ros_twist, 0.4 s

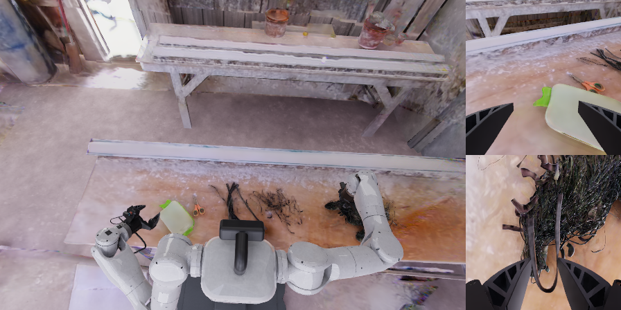R 374 -529 87, 0 -8 -100, -96 -28 2, 30. L 251 408 149, 74 -33 -59, -40 -92 2, 90. Camera -130 31 1290, 53 1 -85, 5 -100 2

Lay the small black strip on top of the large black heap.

right_twist: {linear: {x: -0.042, y: -0.165, z: -0.016}, angular: {x: 0.12, y: -0.02, z: -0.69}}
right_gripper: {position: 0.000}
left_twist: {linear: {x: 0.000, y: 0.000, z: 0.000}, angular: {x: 0.00, y: 0.00, z: 0.00}}
left_gripper: {position: 0.090}
